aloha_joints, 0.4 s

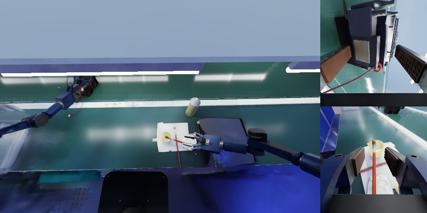R joints -46 19 -88 16 -45 43, 408 -319 115, 25 84 -48, 96 -29 0, 36. L joints 40 56 -49 54 22 110, 767 406 77, 89 -12 -43, 43 -5 90, 75. Torso joints 30. Base. Camera 217 -155 875, 47 -2 -88, 1 -100 3
[0.697, 0.973, -0.854, 0.938, 0.393, 1.923, 0.99, -0.806, 0.340, -1.530, 0.285, -0.777, 0.756, 0.48, 0.030, 0.000, 0.000, 0.000]

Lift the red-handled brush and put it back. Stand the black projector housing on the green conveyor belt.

[0.696, 0.958, -0.880, 0.923, 0.400, 1.945, 1.00, -0.806, 0.340, -1.530, 0.285, -0.777, 0.757, 0.50, 0.030, 0.000, 0.000, 0.000]
